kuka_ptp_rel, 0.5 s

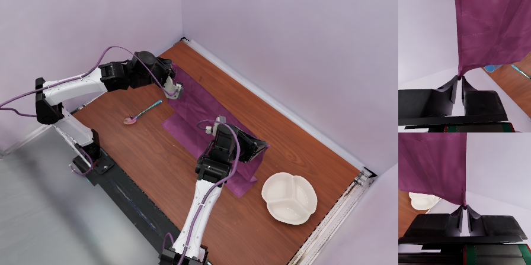R joints 25 70 77 -35 23 -78, 366 -242 345, 90 -2 -44, 44 -1 90, 9. L joints -30 76 81 -33 -24 78, 384 208 349, 90 -3 -43, -43 2 -90, 9. Camera -99 -430 1192, 36 36 -86, 71 -71 0

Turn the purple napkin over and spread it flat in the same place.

R: PTP_REL {A1 -5.05, A2 10.66, A3 6.21, A4 15.51, A5 -4.31, A6 -5.25}
R: GRIP(0.0)
L: PTP_REL {A1 4.70, A2 10.77, A3 7.26, A4 14.82, A5 3.98, A6 5.13}
L: GRIP(0.0)
